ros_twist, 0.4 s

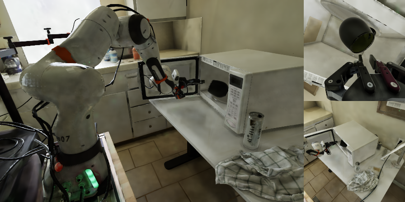R 757 324 153, 95 -30 -9, 23 87 -44, 26. Camera 57 -482 516, 35 84 -42, 90 -42 -9

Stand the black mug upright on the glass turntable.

twist: {linear: {x: 0.012, y: -0.001, z: 0.010}, angular: {x: -0.61, y: 0.06, z: 0.27}}
gripper: {position: 0.027}
